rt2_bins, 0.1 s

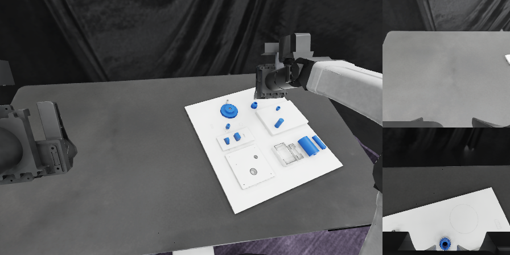R 542 -288 65, 64 -5 -77, -8 -100 0, 32. L 330 246 232, 73 -1 -68, -3 -100 -1, 74. Camera 157 40 536, 53 -13 -84, -17 -98 4

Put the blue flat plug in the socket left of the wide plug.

0 128 128 128 128 128 128 146 128 128 128 128 128 128 1
